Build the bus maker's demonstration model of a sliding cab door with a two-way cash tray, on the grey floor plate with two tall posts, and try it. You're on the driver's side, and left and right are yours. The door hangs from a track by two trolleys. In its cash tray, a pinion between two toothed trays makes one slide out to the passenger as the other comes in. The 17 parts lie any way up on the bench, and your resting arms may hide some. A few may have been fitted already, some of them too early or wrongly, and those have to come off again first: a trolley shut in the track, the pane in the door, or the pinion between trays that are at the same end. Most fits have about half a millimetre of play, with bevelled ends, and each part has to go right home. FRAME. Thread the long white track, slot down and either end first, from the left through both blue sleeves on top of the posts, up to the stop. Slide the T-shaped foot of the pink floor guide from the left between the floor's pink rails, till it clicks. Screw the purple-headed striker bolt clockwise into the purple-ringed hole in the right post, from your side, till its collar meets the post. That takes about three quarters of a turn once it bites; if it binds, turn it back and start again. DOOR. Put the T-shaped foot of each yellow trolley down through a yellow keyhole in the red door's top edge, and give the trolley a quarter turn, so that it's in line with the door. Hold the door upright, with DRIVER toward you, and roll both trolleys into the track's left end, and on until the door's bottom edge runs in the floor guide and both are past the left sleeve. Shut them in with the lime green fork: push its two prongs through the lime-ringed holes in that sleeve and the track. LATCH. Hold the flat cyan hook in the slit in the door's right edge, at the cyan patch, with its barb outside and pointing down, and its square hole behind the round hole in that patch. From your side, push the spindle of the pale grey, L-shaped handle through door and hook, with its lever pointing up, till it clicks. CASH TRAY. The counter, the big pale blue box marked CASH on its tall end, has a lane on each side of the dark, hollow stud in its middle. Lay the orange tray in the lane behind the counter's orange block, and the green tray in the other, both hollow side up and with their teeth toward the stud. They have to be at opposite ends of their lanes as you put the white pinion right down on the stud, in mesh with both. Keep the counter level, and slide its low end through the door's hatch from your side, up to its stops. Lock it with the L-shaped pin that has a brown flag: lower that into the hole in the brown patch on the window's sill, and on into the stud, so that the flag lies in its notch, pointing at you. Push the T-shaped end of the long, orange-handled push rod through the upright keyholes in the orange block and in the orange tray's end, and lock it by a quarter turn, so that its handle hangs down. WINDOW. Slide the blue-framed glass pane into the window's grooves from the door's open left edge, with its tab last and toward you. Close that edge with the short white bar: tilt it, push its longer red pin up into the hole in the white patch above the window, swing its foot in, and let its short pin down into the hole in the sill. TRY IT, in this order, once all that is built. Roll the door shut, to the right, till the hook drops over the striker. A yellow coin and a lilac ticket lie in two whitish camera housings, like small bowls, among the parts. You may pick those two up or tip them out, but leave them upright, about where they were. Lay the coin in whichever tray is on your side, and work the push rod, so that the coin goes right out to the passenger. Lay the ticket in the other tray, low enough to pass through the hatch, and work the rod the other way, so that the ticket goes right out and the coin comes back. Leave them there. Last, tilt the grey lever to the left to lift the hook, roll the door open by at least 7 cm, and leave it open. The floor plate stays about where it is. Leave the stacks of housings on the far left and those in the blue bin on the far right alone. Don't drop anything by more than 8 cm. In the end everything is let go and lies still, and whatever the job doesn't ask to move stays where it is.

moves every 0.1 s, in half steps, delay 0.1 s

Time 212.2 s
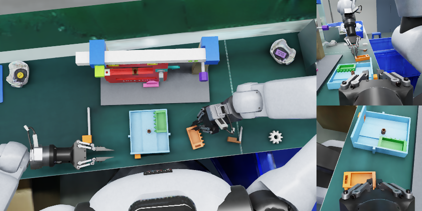C580 R528816285452586484469501595007e616677288 L466795262597525505505500400020e378726184

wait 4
R500486500
R500470500
R490450501
R480438503500504500493
R459432509502506502493
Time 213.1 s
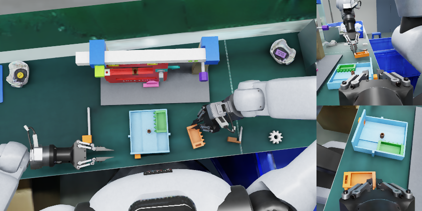C580 R527808285453587484470501595007e618674286 L466795262597525505505500400020e378726184

R441430514504508504493
R425438515504510504493e494492504
R413444514504512504493e483502519
R401460505502512504493
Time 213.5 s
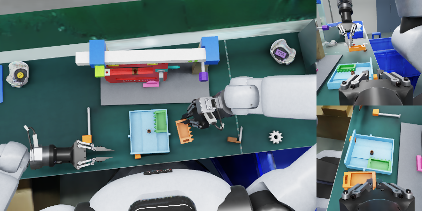C580 R516797289450586490478499597007e617671286 L466795262597525505505500400020e378726184

R398472497502512504493
R403492485500512502493
R405506475498510500493
R418538468496508500493
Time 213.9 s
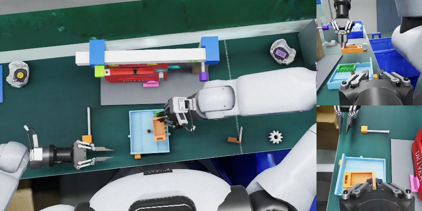C580 R494794288449586496489498599007e605676297 L466795262597525505505500400020e378726184

R430562469496506500493
R454566475496506498493
R465556480
R479540489e458526521
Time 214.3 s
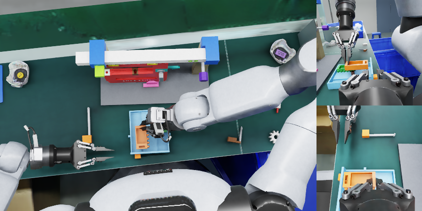C580 R484804283449586496492500600007e593685306 L466795262597525505505500400020e378726184

R486526493498502500493e467510514
R496512500
R500506502
hold
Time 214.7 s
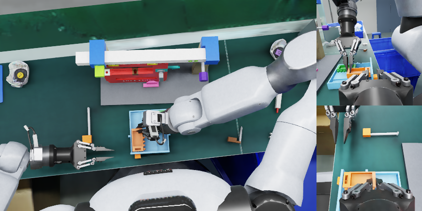C580 R481808282449586496493500600007e588689309 L466795262597525505505500400020e378726184

hold
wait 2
R500506500
R500510500500500498493
R500512500
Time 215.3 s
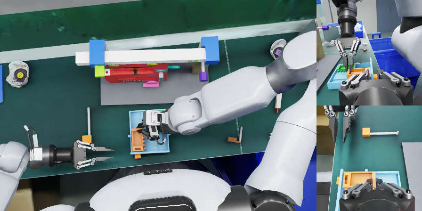C580 R481810282449586496493501600007e587689309 L466795262597525505505500400020e378726184

R500514500
R500514500
R500514500500500498493e483498507
R496512502e479498507
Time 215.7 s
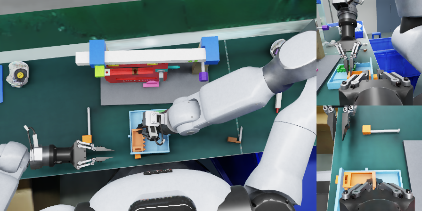C580 R481812282450586496493501600007e586691309 L466795262597525505505500400020e378726184

R494508504
R496510504
R498512500
R500510496
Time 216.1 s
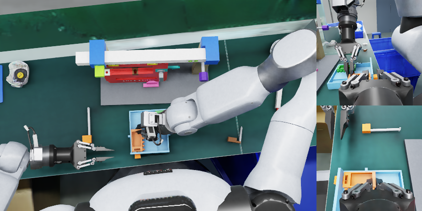C580 R480814282450587496493501600007e583691310 L466795262597525505505500400020e378726184

R500506494
R500502494
R500500496
hold
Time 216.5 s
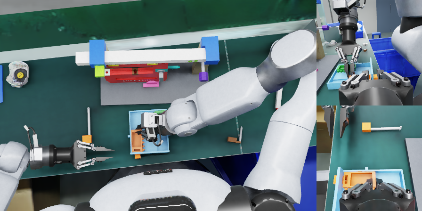C580 R480815282450587496494500600007e583692311 L466795262597525505505500400020e378726184

hold
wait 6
R500500500498500500514
R500500500498500500509
R500500502500500500506
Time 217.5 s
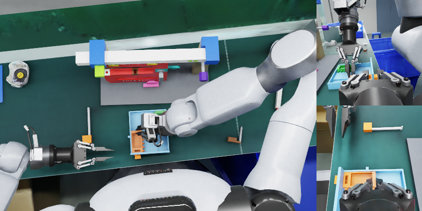C580 R481815281450587495493501600015e583692311 L466795262597525505505500400020e378727184

R500500504
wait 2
R506488502 L516512501
R512476503 L530524502
R532466498 L550536501500498500500
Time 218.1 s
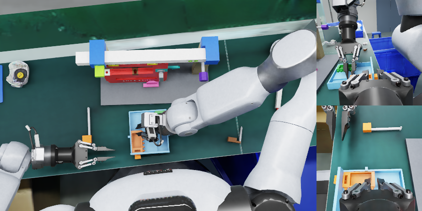C580 R481813282450587496493501600016e585690309 L469797262597525505505500400020e380730184

R548464495500498498500 L560544504
R573474495500496496540 L554534500
R589482494500494494540 L538524503500498500500
R603492493501496492531 L518514503
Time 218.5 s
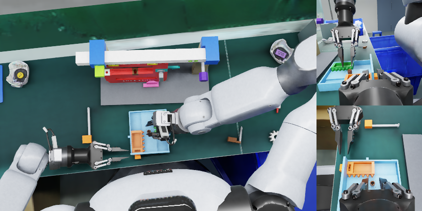C580 R495808282453588495491500600045e596681304 L478805263596526506506500400020e385737183

R605496491500496494512 L506504500
R607500489498496494500
R607500491499496492500 Le508506495
R605498495500496494500e575472427 Le509506493
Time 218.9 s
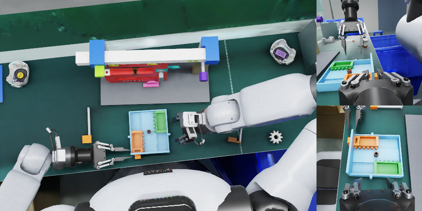C580 R516808281457590494487500599057e610673293 L479805263596526506506500400020e386739183

R605498495500496494500e576476417
R605498493500496494500
R605496495500496494500
R605498495500498494500
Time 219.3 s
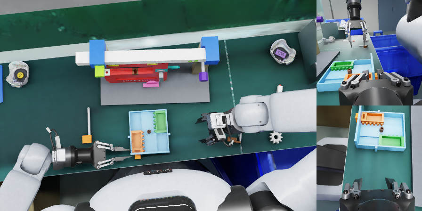C580 R538807280461592492482500598057e622667278 L479805263596526506506500400020e387739182

R606500499503498492500
R608502499501496492500
R608500499501496492500e523470435
R610500502503498492500e514466445
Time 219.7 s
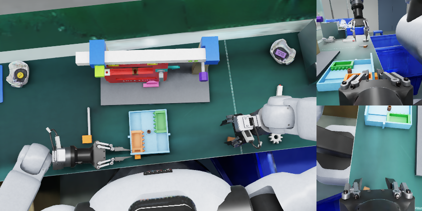C580 R559807279466594492478501598057e627660266 L479805263596526506506500400020e387739182

R606500499502498494500
R612502500501496492500
R614502500501496492500
R612500500501496492500
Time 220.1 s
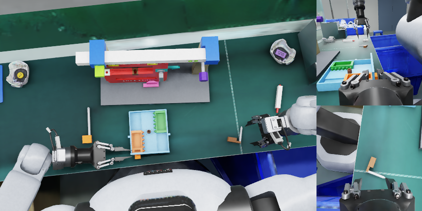C580 R578807278469595492475501597057e627653260 L479805263596526506506500400020e387739182

R612500500503496490500
R596502501503498492500
R576502499500498494500
R550500501 Le508506495
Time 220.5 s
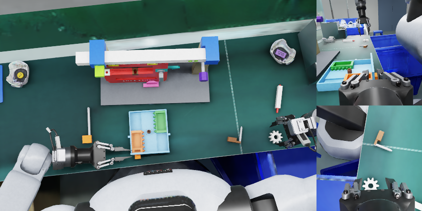C580 R599807278474596491472501596057e625649259 L479805263596526506506500400020e387740182

R532500502 Le508506495
R516500501
R506500500
hold
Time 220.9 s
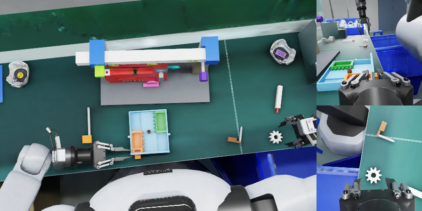C580 R603807278475596492472501596057e625649258 L479805263596526506506500400020e388741181

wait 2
R496520500 L524506502
R492538497 L546512501
R488538497 L558510502
R492526499 L552506502
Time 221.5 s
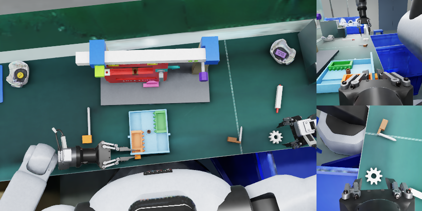C580 R602813278475597492472501596057e627653259 L486808263596526506507500400020e391744181

R496516500 L538504503500498498500
R496514500 L532502502
R496514500 L528504500
R496514500 L526502500
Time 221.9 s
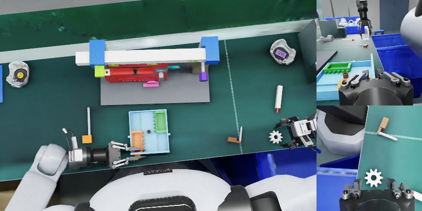C580 R601816278475597492472501596057e629656259 L492809263596526507508500400020e394747181

R498510500 L518500501
R498506500 L514500501
R498504500 L514500501
R498504500 L516500501
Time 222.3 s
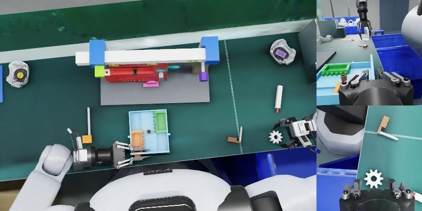C580 R601817278475597492472501596057e630658258 L495810264596526507508500400020e396749181

R498504500 L516500503
L512500503
L508500501
L508500501
